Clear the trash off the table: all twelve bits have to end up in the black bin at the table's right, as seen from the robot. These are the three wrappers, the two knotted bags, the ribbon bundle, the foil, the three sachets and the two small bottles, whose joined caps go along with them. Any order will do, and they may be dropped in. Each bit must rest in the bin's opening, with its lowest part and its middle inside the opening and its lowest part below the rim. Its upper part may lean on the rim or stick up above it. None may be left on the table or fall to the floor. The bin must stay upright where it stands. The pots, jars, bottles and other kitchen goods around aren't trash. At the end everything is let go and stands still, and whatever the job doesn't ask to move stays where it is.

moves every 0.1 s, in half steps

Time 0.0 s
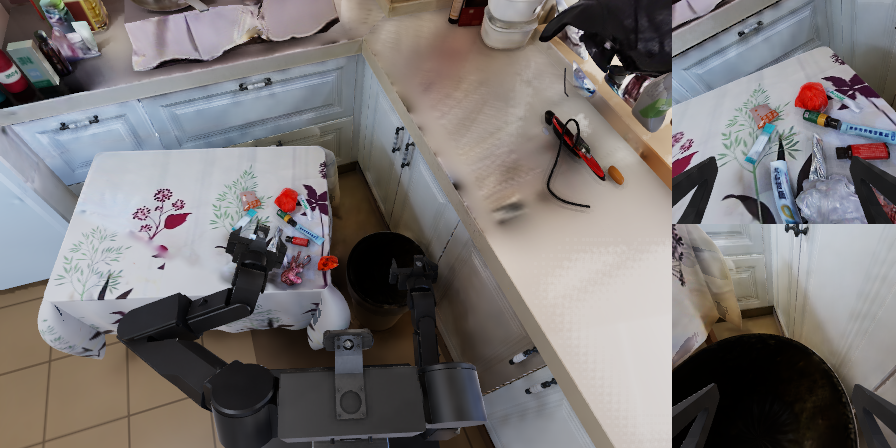C558 R560784392494534594600499507099e578798276 L451726382499536593594532489099e383731320

R501500486 L518508497486508505479
R501496474 L536510498476514509479
R504498450 L556502499469520513489
R505496438 L576510498457526514500e531392572
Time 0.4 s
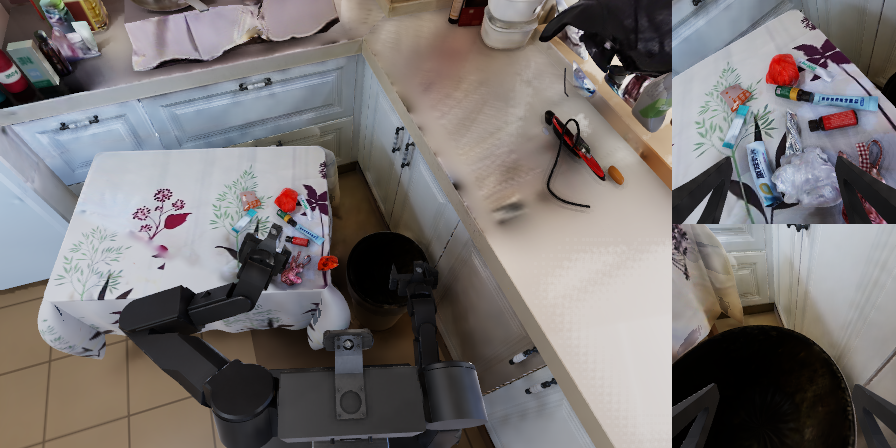C558 R560785386494535594600499507099e578797270 L459733378507560580589532468077e385725325

R505494432 L576508504457526518500e539370572
R507490432 L566504507459526522500
R509488432 L572512507457526518500
R509488432 L576520508453524518500e567422559
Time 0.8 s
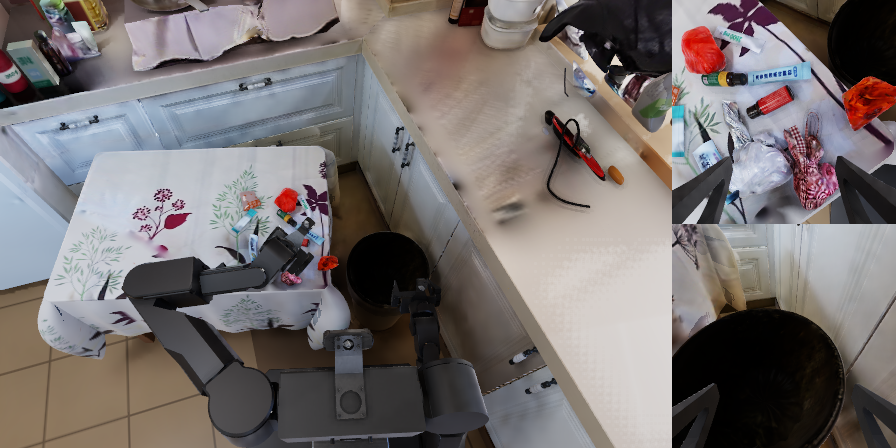C558 R560785374493535593600499507099e579795257 L473737375512583554577527442077e393707337

R507490432 L572510511455524520500e573416558
R507490432 L571504519459522518500
R507492432 L571516515455520518500
R507490434 L574518512453522518500e602432549
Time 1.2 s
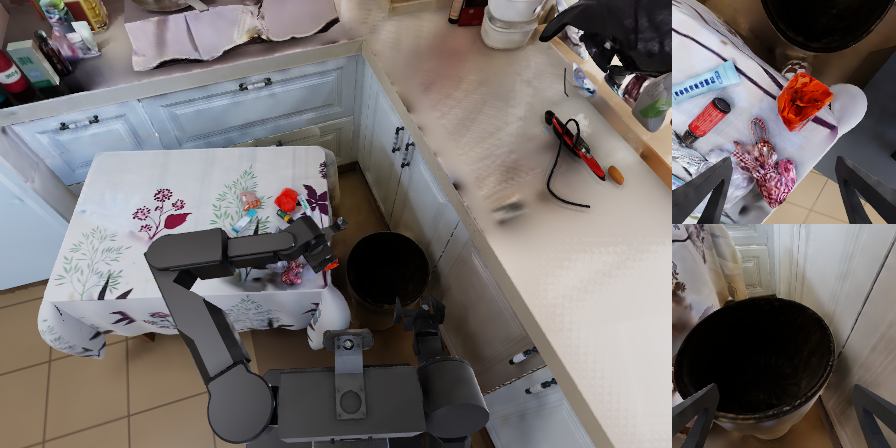C558 R561785359494535594600499507099e580789241 L489743372505599510556506417077e409693349

R507492446 L553508519469514515500e581440532
R506492460 L535494530488504509500
R505492480 L515498519494500502500
R504492494 L505500514
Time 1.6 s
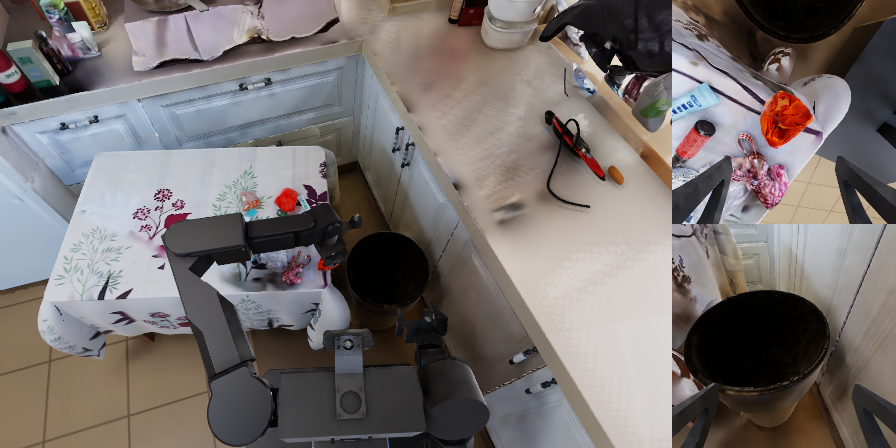C558 R562785352494535593600499507099e580785232 L495743374500600500552500414077e420686353

R504492502 L504498506e506490500
R504492502 L504498506e506490500
R502492502 L502498506
R502492500 L506492508
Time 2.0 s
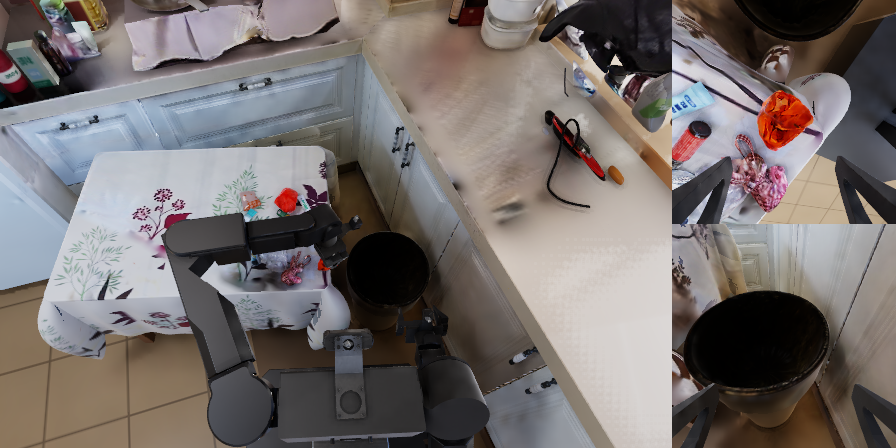C558 R562784352494535594600499507099e580785232 L495745374499600498552499414077e420686353

R502494500 L506494506
R502496500 L504496504
hold
hold
